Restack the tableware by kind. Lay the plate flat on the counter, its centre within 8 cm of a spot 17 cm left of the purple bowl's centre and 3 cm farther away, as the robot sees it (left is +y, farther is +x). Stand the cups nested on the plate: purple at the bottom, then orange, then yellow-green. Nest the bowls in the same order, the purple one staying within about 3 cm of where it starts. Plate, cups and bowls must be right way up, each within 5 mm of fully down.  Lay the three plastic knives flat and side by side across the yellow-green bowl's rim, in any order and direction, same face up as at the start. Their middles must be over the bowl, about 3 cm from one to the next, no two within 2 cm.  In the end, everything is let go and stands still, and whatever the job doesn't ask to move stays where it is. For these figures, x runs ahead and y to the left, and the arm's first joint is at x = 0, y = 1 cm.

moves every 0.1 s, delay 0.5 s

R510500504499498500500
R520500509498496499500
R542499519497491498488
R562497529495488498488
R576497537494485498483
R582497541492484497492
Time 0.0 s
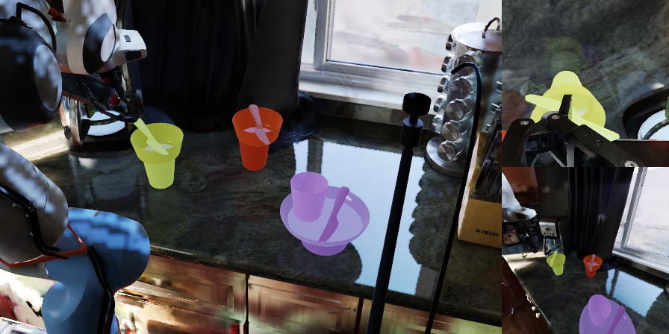C536 R431672524496597522408488537088e425578394

R584499544491482497485
R583499545491482497492
R583499546491482497486
R584498546491482497492
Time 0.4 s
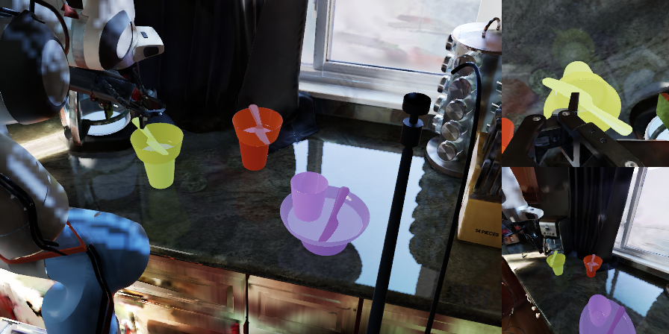C536 R441672527496598520405490530075e427576400

R584498545491482496486
R585497545491481496492
R577497542492483497488
R570497539493485497494
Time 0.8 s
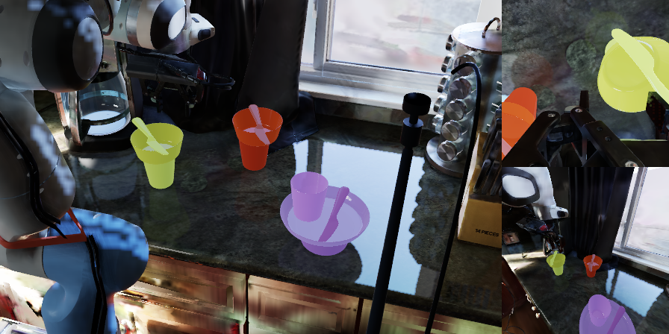C536 R466671537496599514401494515058e434574417

R554497531494488498494
R541497525495491498500
R526496517496494499500
R516494510497496499500
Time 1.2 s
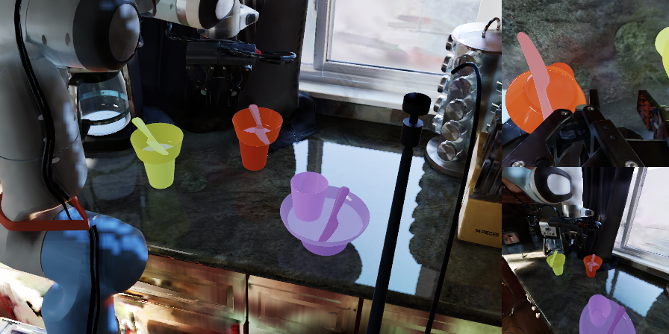C536 R489671548498600506400498499041e443577436

R510493505498497499500
R507493502499498499500
R506494501
R506494500
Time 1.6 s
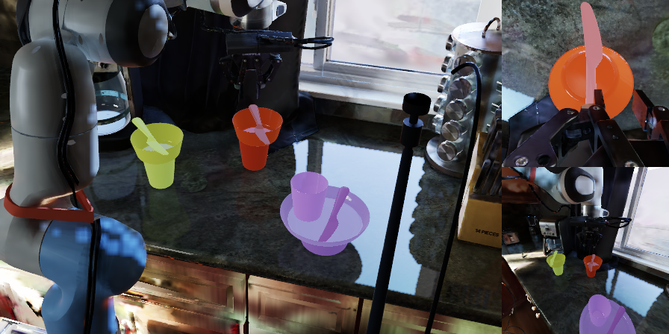C536 R504672556499600501401499489034e449582449

R505496500
R504498501
R502500501
hold
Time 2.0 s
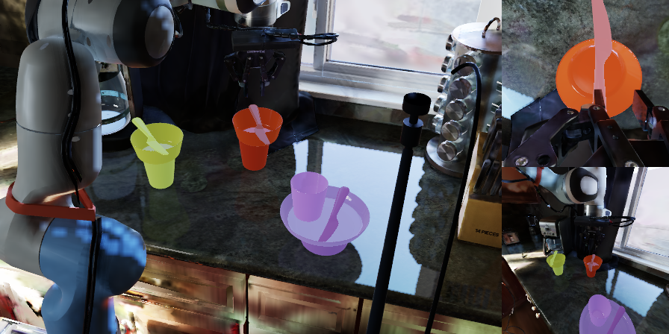C536 R506672558499600500401499487034e451584452

hold
hold
hold
hold
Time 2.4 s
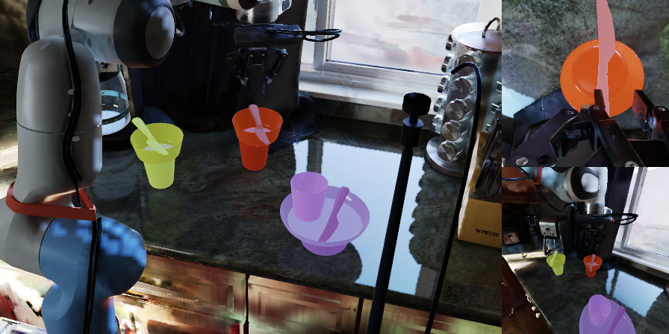C536 R507671558500600500401500486034e451584453

hold
R501507499
R502516498
R503529498
R504541498
R503545499501499499495
R501545499501500499495
R500536499
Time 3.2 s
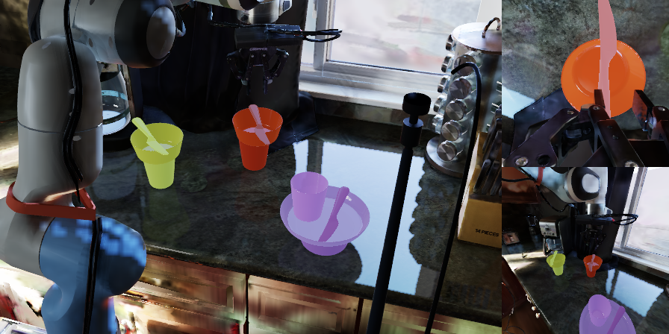C536 R508671558500600499401499486034e451585453

R499527499
R499519499
R498515499
R498511499
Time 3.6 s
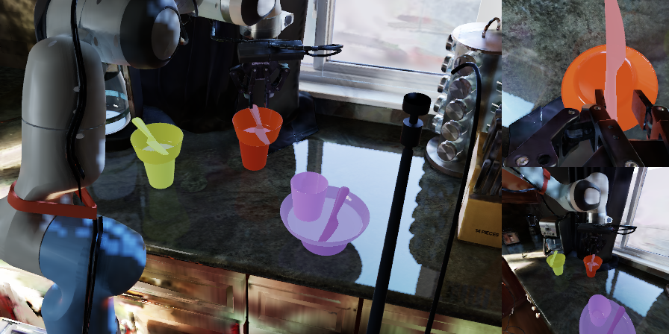C536 R509681557499600498401499485031e453586456

R498507499
R498505499
R498504499
R498503499
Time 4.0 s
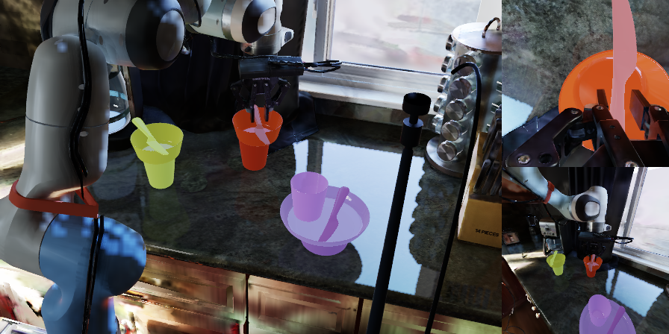C536 R509689557499600497401499485029e454588458

R498503499
R497503498
R497501498
R497498498
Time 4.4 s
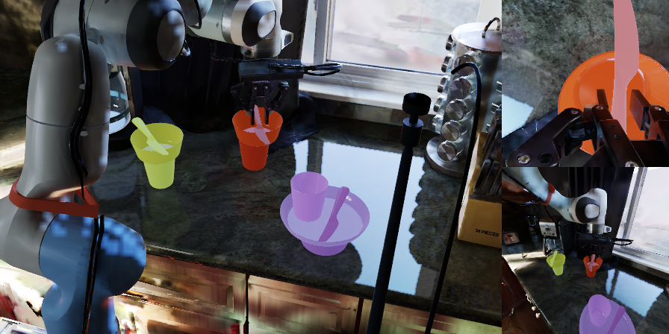C536 R509691557500600497401499485029e454588458

R497496498
R497496499
R498498499
hold
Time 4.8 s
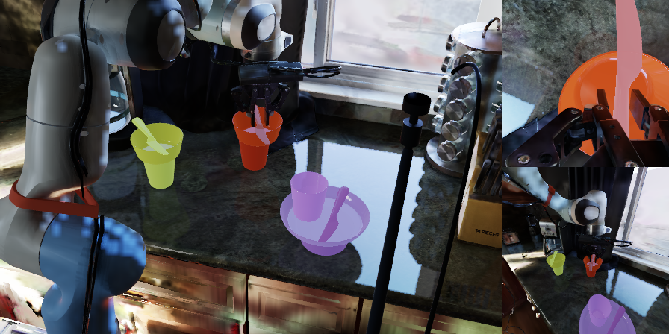C536 R509692558500600498401500485029e454588458

hold
hold
hold
hold
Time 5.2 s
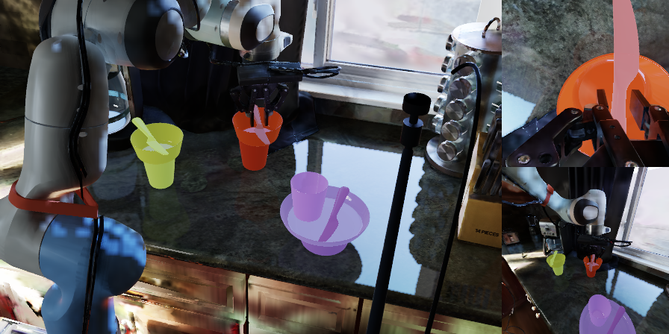C536 R509692557500600499401500485029e453588458

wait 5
R500500502500500501471
R500500502500500501471
R500500502500500501476
R501500502500500500483
R500491501500499500483
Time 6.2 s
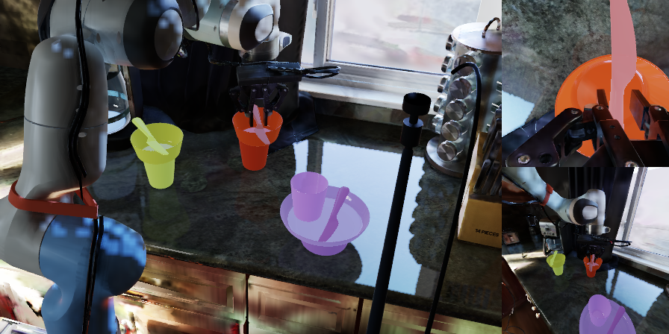C536 R508692557500600499401500485029e453587457

R498481501500499500483
R481476498500496500490
R463473492499493500490
R441478485499489500490
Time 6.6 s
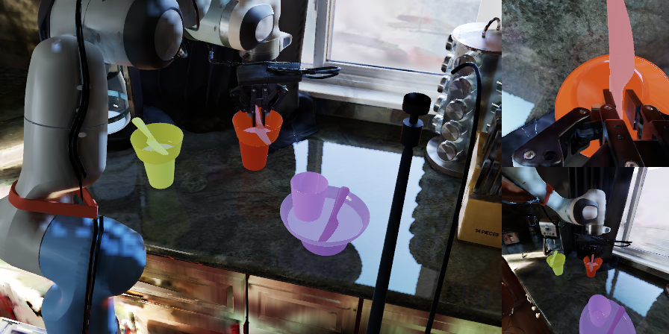C536 R508692557500600499401500486017e453587457

R426485478498486500490
R418492471498484499490
R417495468498483498490
R421496468499483497490
R424497469500484496490
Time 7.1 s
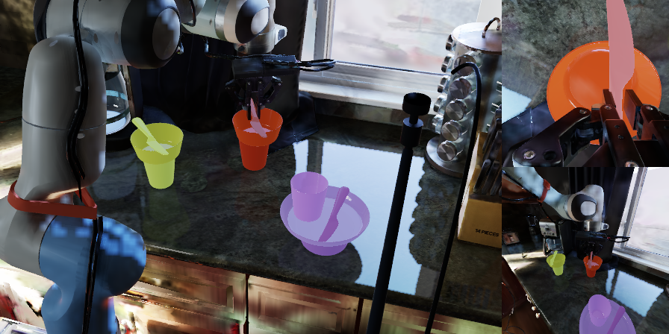C536 R504687559500600501402500483017e451586455

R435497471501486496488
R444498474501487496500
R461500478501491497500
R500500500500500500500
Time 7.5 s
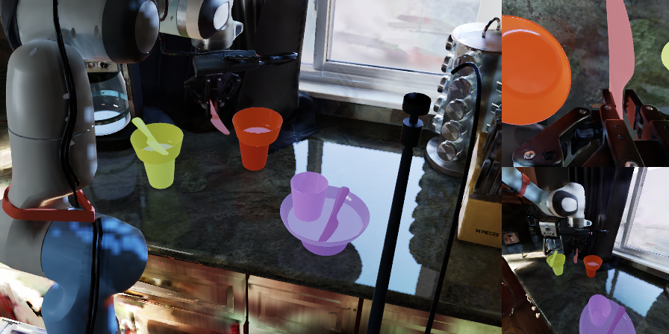C536 R479685556497600499405497468015e445581448

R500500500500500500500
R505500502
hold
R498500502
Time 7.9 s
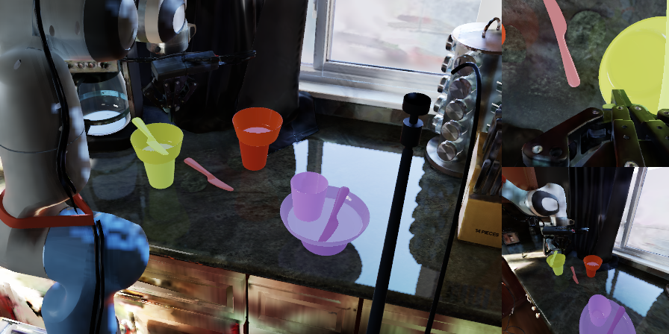C536 R457685551498600499411498455000e439578440

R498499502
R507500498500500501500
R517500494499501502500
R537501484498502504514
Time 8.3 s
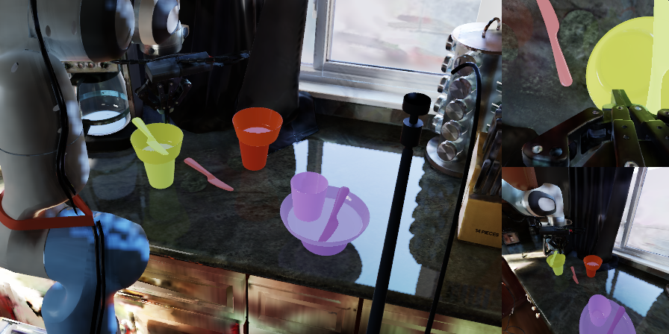C536 R456685550498600499411498454000e438577439

R554501476498503506500
R567502468497504508500
R573502463496504509495
R573501461496504509500
R571501462496504509500
R570500465496504509506
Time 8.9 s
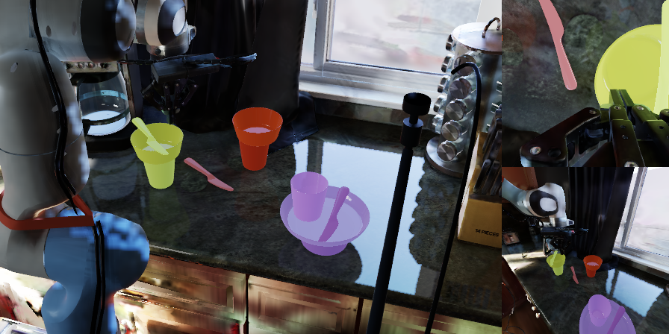C536 R461685549496600499410496456009e439577439

R570500467495504510506
R570501468495504510508
R572502470496504510500
R573502470496504510506
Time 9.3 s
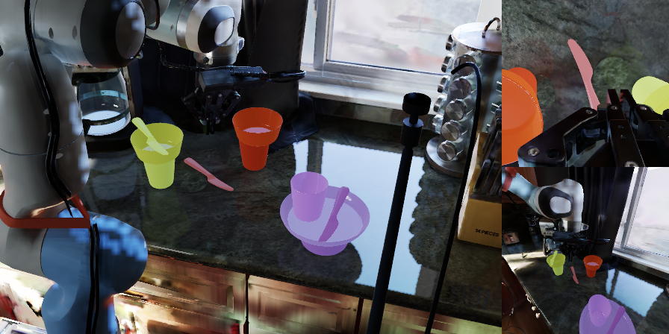C536 R480686540489599497409489461008e443577438

R573502470496504510500
R574502471496503510505
R574502471496503510500
R575506472496503510505
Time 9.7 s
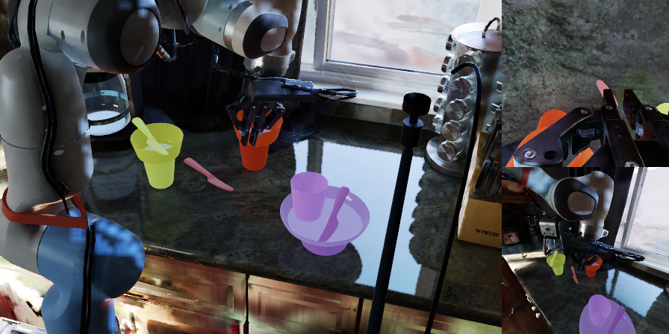C536 R502686528481598495408480467016e449579440

R576509472496503510500
R575517473496503509500
R573523474497502508500
R564526478497501506500
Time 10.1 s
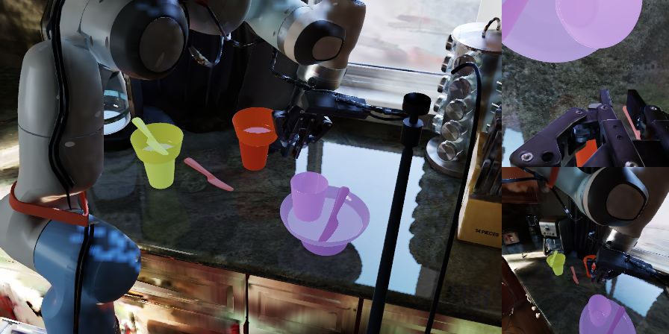C536 R524687518472596494408472473023e458583445

R556526481498500505500
R542520487498500504500
R532513491499499503500
R519504495
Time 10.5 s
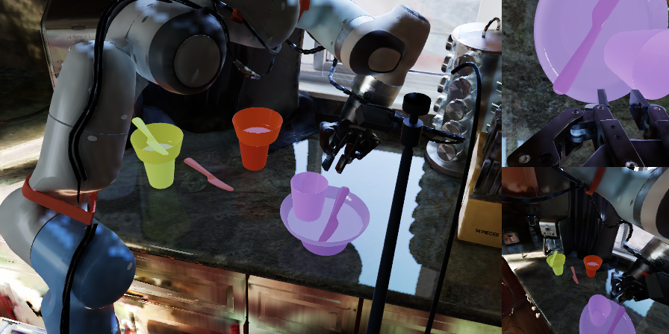C536 R548690506463593493410463479028e474594452

R511498498
R505495498
R503494498
R502494497
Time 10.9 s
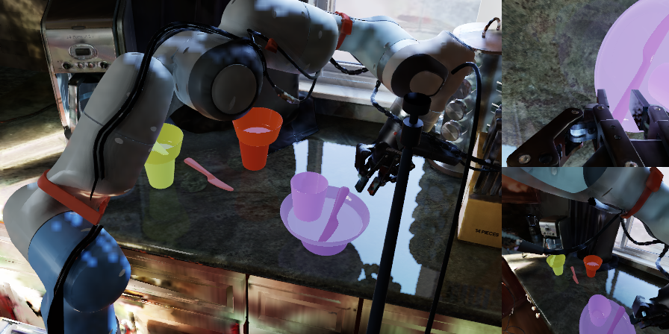C536 R564699500460591492411459481028e486606455

R501495496
R501497496
R501499497
hold
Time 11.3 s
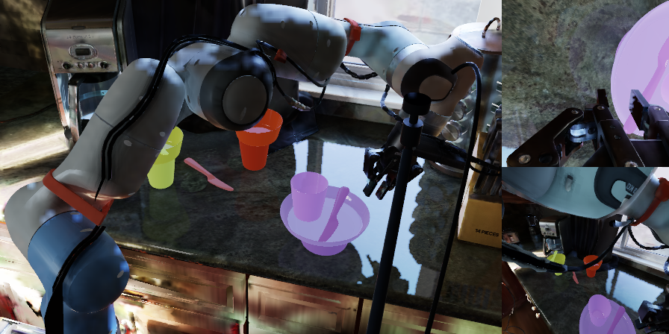C536 R567700500460591491411459481028e490611456

hold
hold
hold
hold
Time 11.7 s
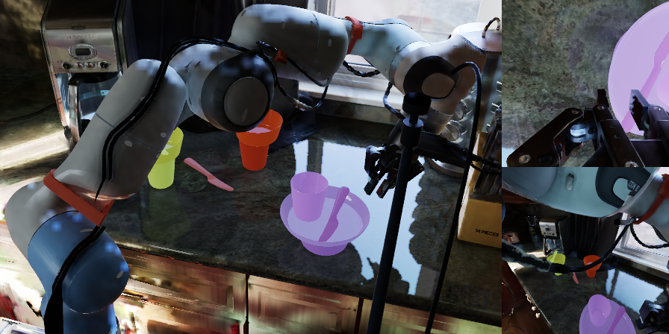C536 R567699500459591491412458480028e490611456

hold
R496506500
R492513499
R489519498500501500495
